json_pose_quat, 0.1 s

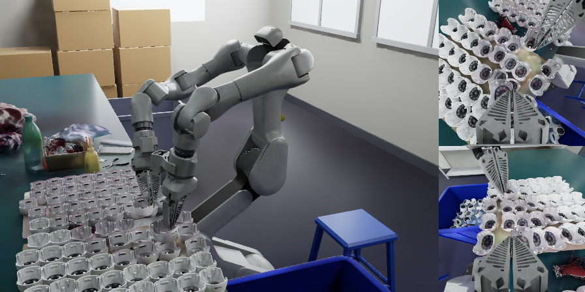R 274 286 145, 6 57 -82, 99 -11 -1, 3. L 260 468 164, 14 -20 -97, -83 -56 0, 3. Base. Camera 548 1662 847, -32 -88 -34, -94 34 0
{"right": {"position": [0.274, 0.286, 0.145], "rotation": [0.204, -0.710, -0.636, -0.222], "gripper": 0.003}, "left": {"position": [0.260, 0.468, 0.164], "rotation": [0.057, 0.878, -0.463, 0.108], "gripper": 0.003}, "base": [0.000, 0.000, 0.000]}

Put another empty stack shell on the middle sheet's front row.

{"right": {"position": [0.276, 0.297, 0.137], "rotation": [0.203, -0.709, -0.637, -0.224], "gripper": 0.000}, "left": {"gripper": 0.000}}
